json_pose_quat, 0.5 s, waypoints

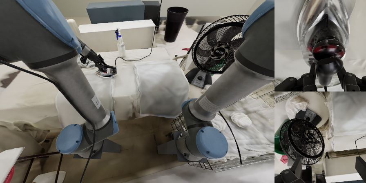R 261 -538 721, 47 3 -88, -3 100 2, 87. L 584 311 126, 10 -50 -86, 99 12 4, 38. Camera -49 3 660, 57 3 -82, 3 -100 -1
{"right": {"position": [0.261, -0.538, 0.721], "rotation": [0.245, -0.010, 0.969, 0.013], "gripper": 0.087}, "left": {"position": [0.584, 0.311, 0.126], "rotation": [0.208, 0.642, 0.720, -0.159], "gripper": 0.038}}

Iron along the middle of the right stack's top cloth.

{"right": {"gripper": 0.088}, "left": {"position": [0.583, 0.309, 0.119], "rotation": [0.208, 0.642, 0.721, -0.158], "gripper": 0.037}}
